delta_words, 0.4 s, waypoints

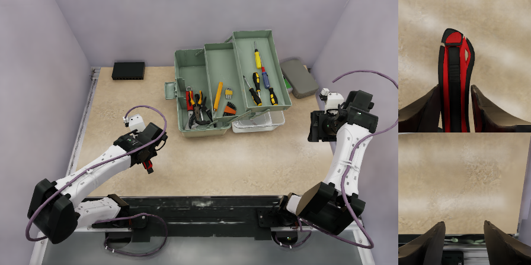R 421 756 401, -1 88 48, 100 0 1, 46. L -216 854 384, -31 77 55, 90 5 44, 37. Camera 972, 0 88 48, 100 0 0

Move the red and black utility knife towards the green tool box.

R right 0 open 1 L right 131 down 29 near 4 tipaway 5 ccw 4 tipright 1 close 37
